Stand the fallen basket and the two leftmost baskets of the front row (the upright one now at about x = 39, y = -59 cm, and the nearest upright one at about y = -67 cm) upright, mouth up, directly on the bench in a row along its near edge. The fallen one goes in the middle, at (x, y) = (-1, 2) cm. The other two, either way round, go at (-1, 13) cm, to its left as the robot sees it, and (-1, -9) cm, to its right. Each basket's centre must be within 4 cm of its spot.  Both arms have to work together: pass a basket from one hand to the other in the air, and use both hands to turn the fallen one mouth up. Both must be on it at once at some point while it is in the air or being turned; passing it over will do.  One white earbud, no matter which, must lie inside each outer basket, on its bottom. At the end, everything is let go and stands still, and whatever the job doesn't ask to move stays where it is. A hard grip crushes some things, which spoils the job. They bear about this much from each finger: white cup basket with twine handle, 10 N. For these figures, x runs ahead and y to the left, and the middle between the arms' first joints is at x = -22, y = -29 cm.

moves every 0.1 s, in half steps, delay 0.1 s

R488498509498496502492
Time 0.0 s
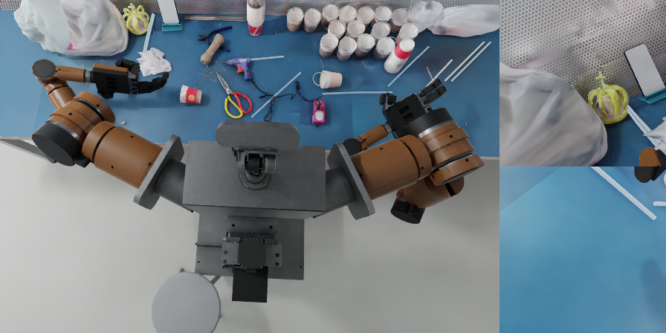C577 R650788378504584554400499509150e650779291 L382789417504537593594468509151e345778335

R477498517496494504492
R452494536492486508484
R428492553490478510492e469510517
R419492558490464508484e493504512
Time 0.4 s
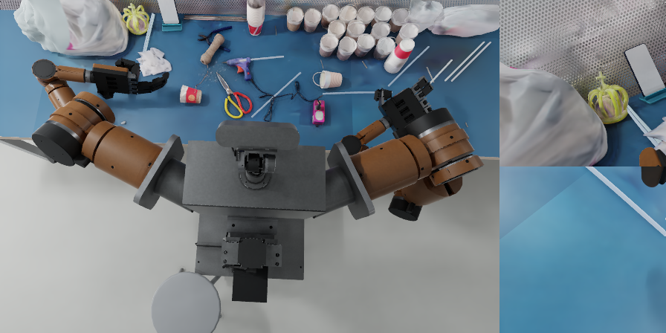C577 R641788384496586550400495500129e649780294 L382789417504537593594468509151e345778335

R419496558488454507484
R430498547490450500484
R440498539494448496484
R449502532496448494493
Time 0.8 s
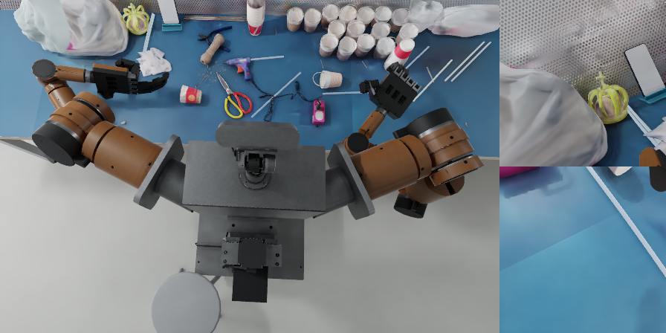C577 R624787396478590538406491466098e655778296 L382789417504537593594468509151e345778335

R455504528496448492493
R457504524496448492500
R459504524498450492500
R463504524498450490500
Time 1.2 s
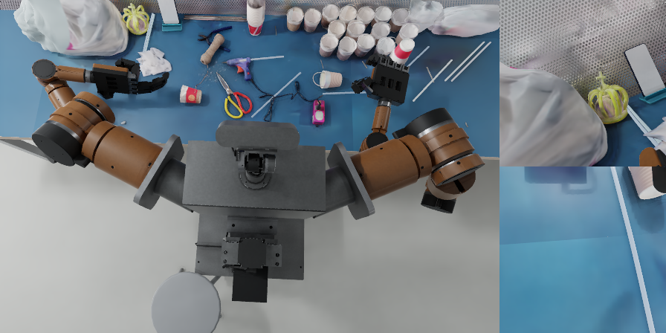C577 R613788402469592524427493432090e674768301 L382789417504537593594468509151e345778335

R463504524498448490500
R465504526498448490500e570426545
R465504526498450490500e556428549
R469502523500456492500
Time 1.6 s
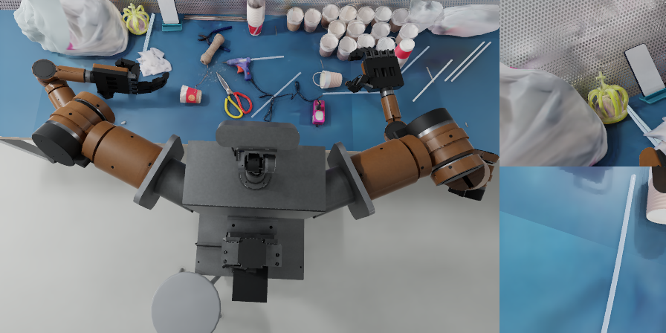C577 R604789406467594509459494409090e691754310 L382789417504537593594468509151e345778335

R475502523500460490500
R485502519500472492500
R493500512502484496500
R496500506500494498500
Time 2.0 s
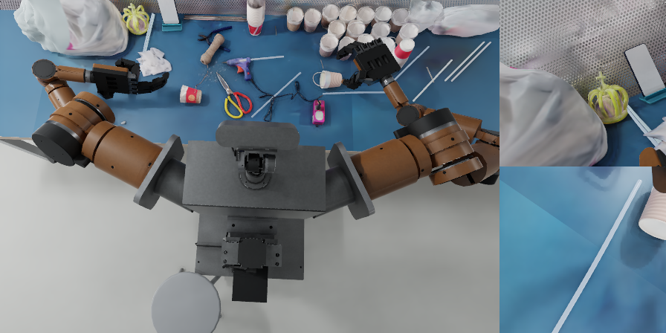C577 R598790410470595500483494402090e697743320 L382789417504537593594468509151e345778335

hold
hold
hold
hold
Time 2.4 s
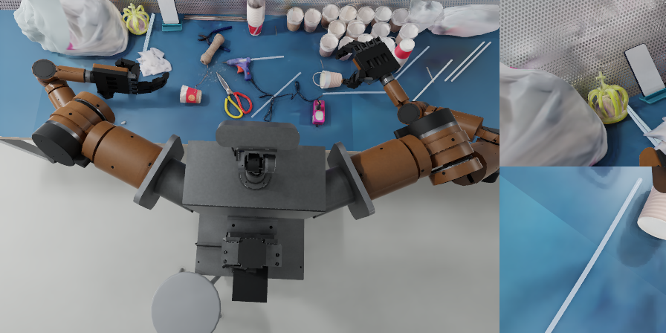C577 R598790411471596499484494401090e697743321 L382789417504537593594468509151e345778335

R496510500
R490522498
R480544497502498500500
R474562497
R478562499
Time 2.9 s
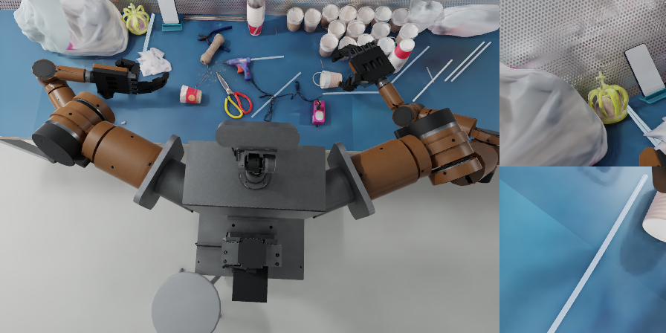C577 R595797410470595500485495401090e694747322 L382789417504537593594468509151e345778335

R480554499
R486540499
R490530498
R496516500
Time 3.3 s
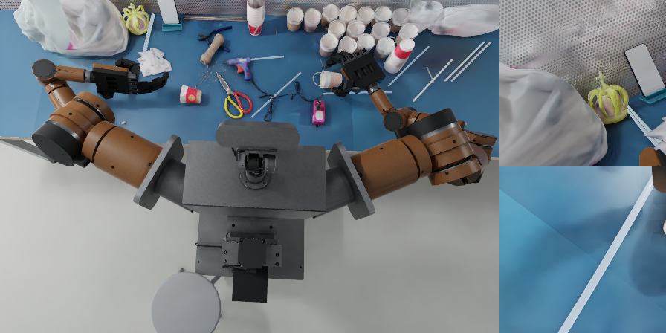C577 R591807410470596500485495401090e689753323 L382789417504537593594468509151e345778335

hold
hold
hold
R500500500500500500495 L514494495498502498495
R500500500500500500495 L526486491498506494495
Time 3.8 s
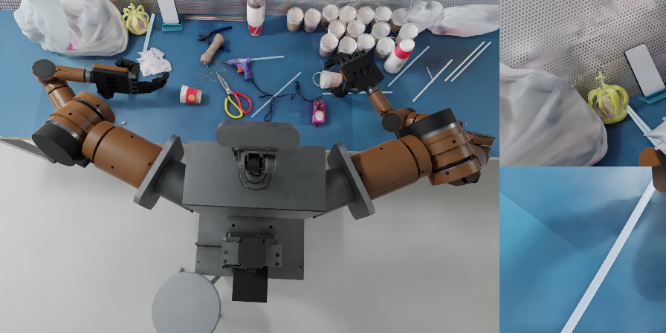C577 R591808410470596500485495401088e688754323 L382788416504537593594467509149e345778335

R500500500500500500495 L536480490498508492495e484492495
R500500500500500500495 L541480488496508492495e477490489
R500500500500500500495 L557474477492512490495
R500500500500500500495 L575462477491514484495
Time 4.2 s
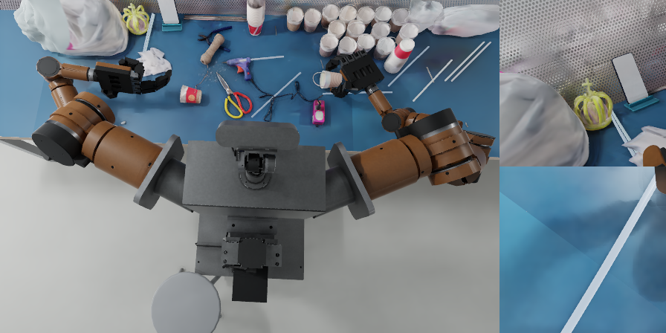C577 R591808410470596500485495401078e688754323 L391784414512540591592462505140e344777335

R500500500500500500495 L585456476493516482495e505498512
R500500500500500500495 L587456474491518482495e500496510
R500500500500500500495 L585458470489518482495
R500500500500500500495 L587454472491518482495
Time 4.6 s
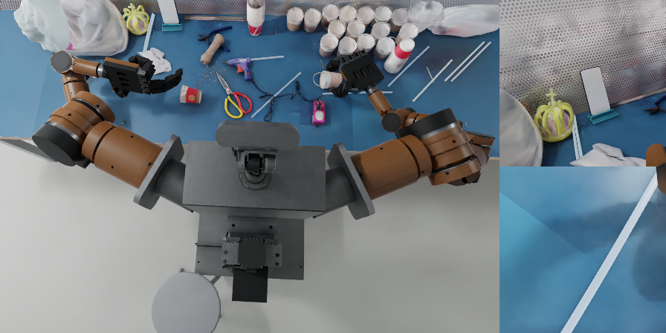C577 R591808410470596500485495401069e688754323 L409775408528544585587450497130e347778338

L587454472491518482495
L587454474491516482495
R500486500 L587454474491516482495e541504520
R500472500 L589454472491518480495e545504522
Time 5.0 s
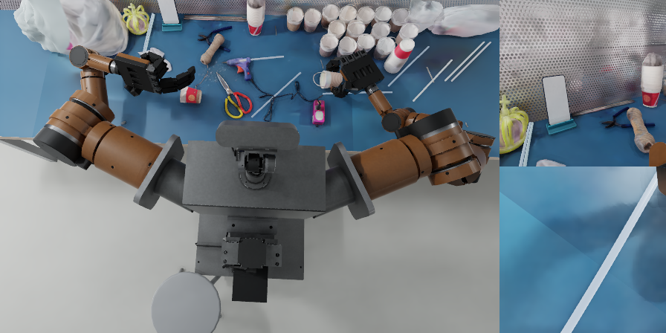C577 R591808410470596500485495401065e689753323 L428765402544546577579439491120e356779343

R496446500 L589456472491518482495
R492424498500498500500 L587454472489518482495
R464428494498494506500 L587454472489518482495
R439440489498492508500 L587454472491516480495
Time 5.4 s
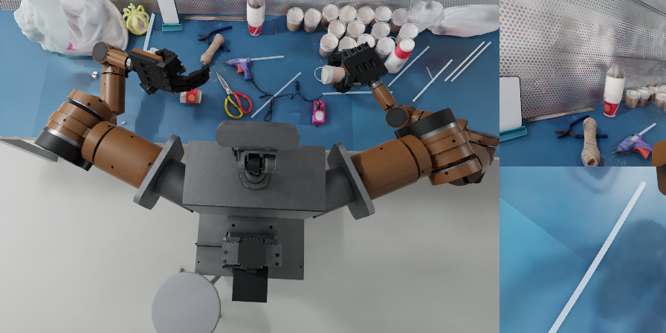C577 R589796410470596499487495401065e690752323 L447756396560544566568428486111e367780348

R411446484501490512500 L585456474491516482495
R391452479499488514500 L581456474491516484495
R385454477499486514500 L563464479493512486495
R383450477499486516500 L547474484496510490495
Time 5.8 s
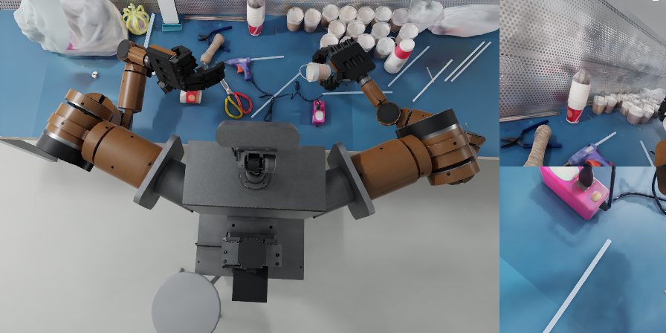C577 R570785406463593496495494400065e682759327 L464747390573540556557419484101e381779351

R385450479499486514500 L538482488496508492500
R383450477499486514500 L532484491496506492500
R383450477499486514500 L518490495
R385452477499486514500 L504496498
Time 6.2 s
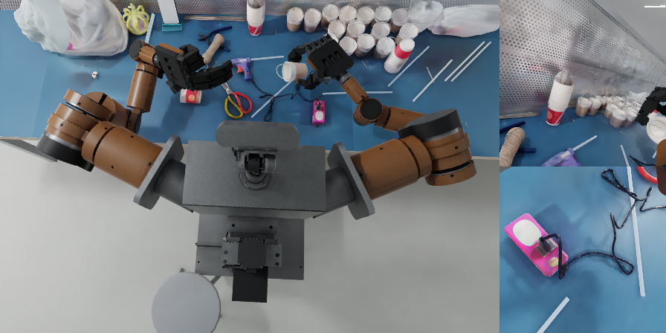C577 R545775402455589491506493400065e666768335 L471743388578537551551416484098e387779351

R385452477499486514500e409524530
R383452477501486514500e407518530
R385452477499486514500
R387452479499486514500
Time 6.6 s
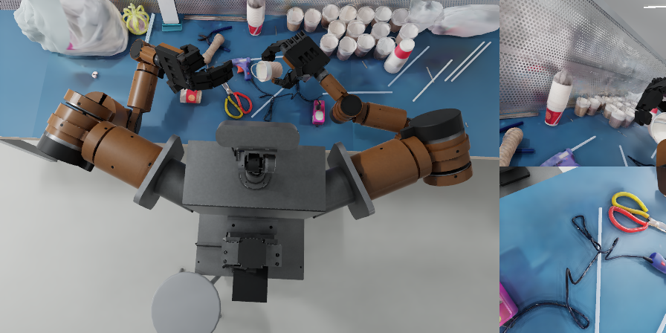C577 R520765397447584485517493402065e647772343 L472743388578537551551415484098e387779351

R403458482501488512500
R419466486500490508500
R441476489500494506500
R457482490500496506500
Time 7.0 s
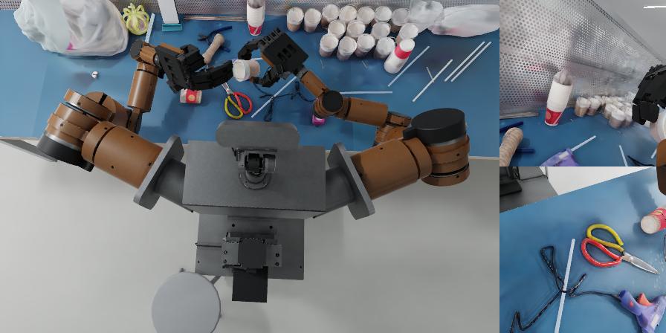C577 R501757393442579480525494403065e632771348 L472743388578537551551415484098e387779351

R478490495
R494498498
hold
hold
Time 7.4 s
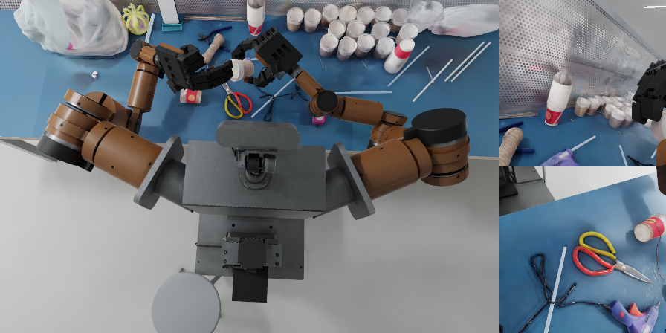C577 R496755392441578479527495404065e628771349 L472743388578537551551415484098e388779351

L508504502498496500500
L516508501496492498500
L532516505492488496500
L547524510490486496500
L543524512494492496500
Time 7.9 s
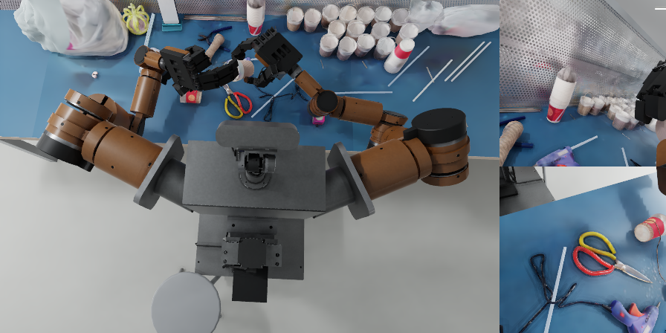C577 R496755392441578479527495404065e628771349 L477745389574538555550414491098e390780347

L535522514
L529516513
L523512511
L510506506
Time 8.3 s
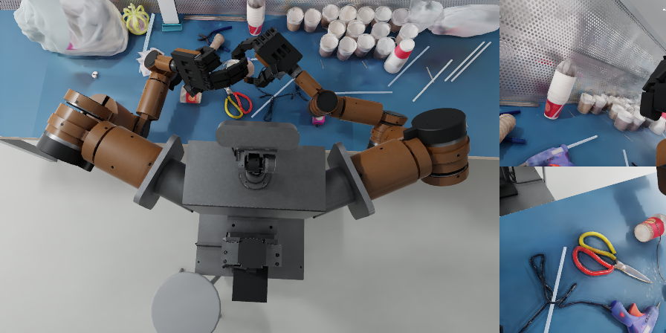C577 R496755392441578479527495404065e628771349 L484749392574538556549413494098e395780345

hold
hold
hold
L500500500500500502495
L500500500500500500495
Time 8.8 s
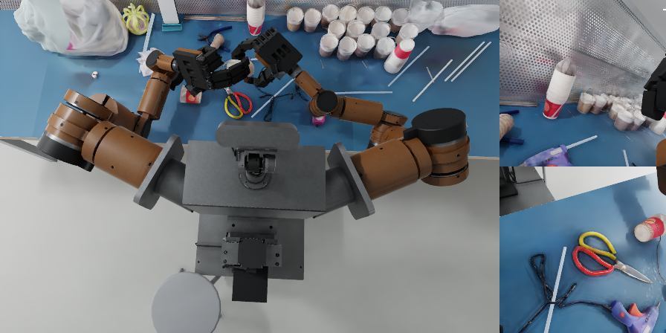C577 R496755392441578479527495404065e628771349 L485750392574538556550413494095e395779346

L500500500502500500495
L500500500500500500495
L500500500500500500495
L500500500500500500495
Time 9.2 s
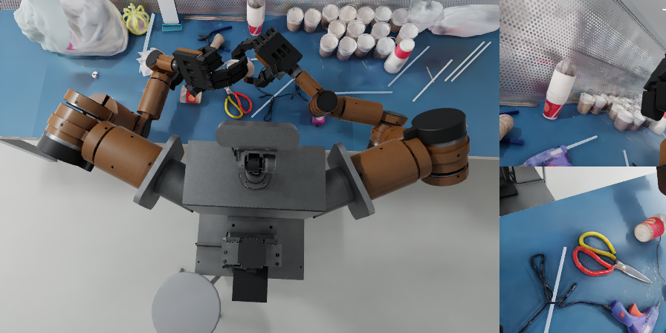C577 R496755392441578479527495404065e628771349 L485750392574538556550413494085e395779346

L500500500500500500495
L500500500500500500495
L500500500500500500495
L500500500500500500495
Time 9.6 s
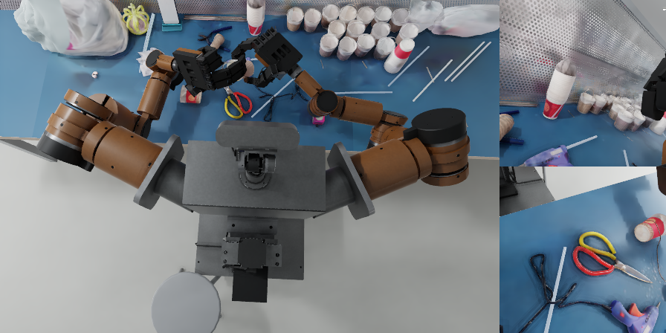C577 R496755392441578479527495404065e628771349 L485750392574538556550413494076e395779346

L500500500500500500495
L500500500500500500495
hold
hold
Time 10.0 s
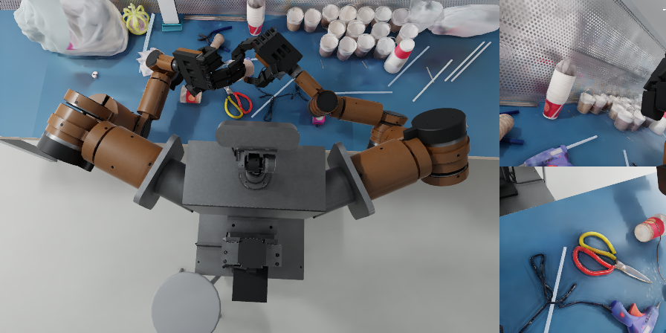C577 R496755392441578479527495404065e628771349 L485750392574538556550413494068e395779346

hold
R500500502500500500527
R500500502500500500527
R500500500500500500508
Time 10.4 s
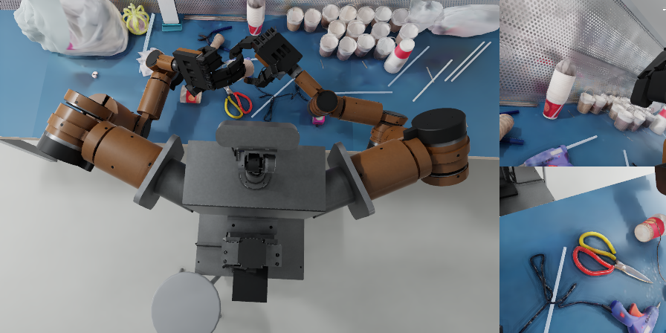C577 R496755392441578479527495404087e628771349 L485750392574538556550413494068e395779346

hold
R508488504
R516478505
R533458511
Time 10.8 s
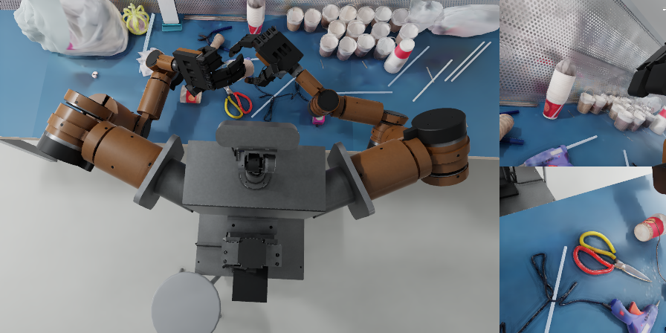C577 R498754393441578479527495404090e630770350 L485750392574538556550413494068e395779346

R547442516
R553456528504500494500
R556476537509500486500
R565506555517500477500 L492504496498502504500
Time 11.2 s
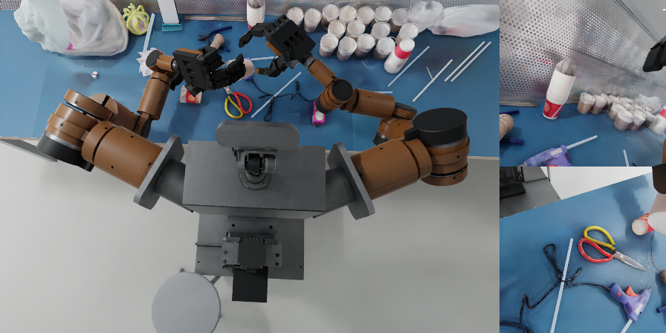C577 R508745398444581481527496404090e637765355 L485750392574538556550413494068e395779346

R571534569521500469500 L484510491498504510500
R578546579522500465500 L473516487497504514500
R580548580524500463500 L465520484495506518500
R582550580526502461500 L449530476493510526500
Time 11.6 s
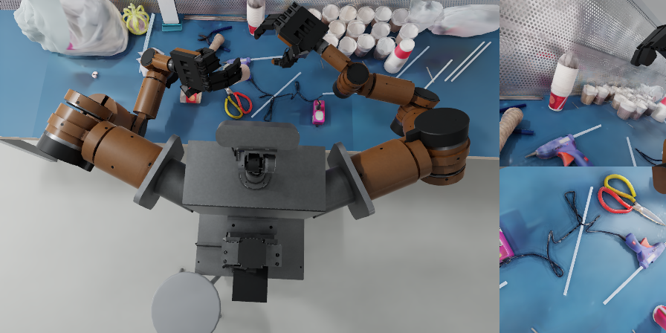C577 R523752412465594495528505404090e651755362 L480752390572546552557418494068e390780347

R580548576528502461500 L437536469491512532500
R573546565528502459500 L432540465492512534500
R569544555528504459500 L430542465492512536500
R560540545528504459500 L428542465490512537500
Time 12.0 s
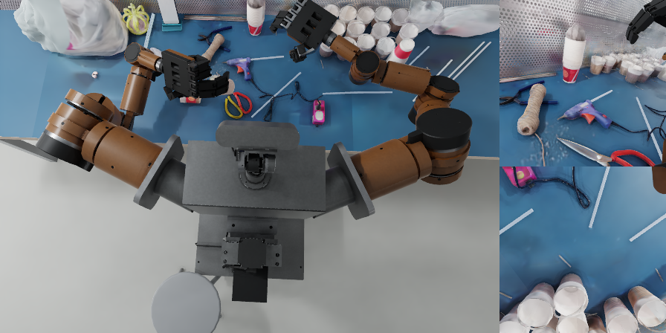C577 R539763427496599516530517406090e660744367 L467760383562566542575434494068e378780350

R554538538526502459500 L428542465490514537500
R549536526526502459500 L428542465492514536500
R545534520528504459500e494484510 L430542465492512536500
R541534514528504459500e484502507 L430542465490514537500
